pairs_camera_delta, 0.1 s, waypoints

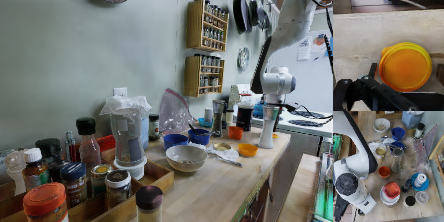R 560 124 932, -1 98 20, -73 12 -67, 87. Camera 314, 2 -98 -21

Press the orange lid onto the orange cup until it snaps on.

position x=+0 y=-1 z=-1 rotation rx=+0.6 ry=-0.3 rz=+0.9 grip=+1
